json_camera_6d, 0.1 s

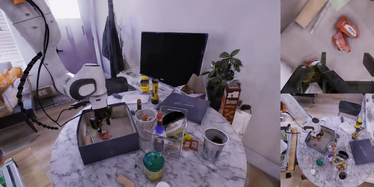R -194 185 742, 4 90 44, 46 -41 79, 67. Camera 571, -4 -89 -45
{"arm": {"position": [-0.194, 0.185, 0.742], "rotation": [-0.888, -0.174, 0.425, 0.458, -0.410, 0.789], "gripper": 0.067}}

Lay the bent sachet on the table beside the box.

{"arm": {"position": [-0.191, 0.188, 0.746], "rotation": [-0.890, -0.170, 0.423, 0.454, -0.412, 0.790], "gripper": 0.068}}
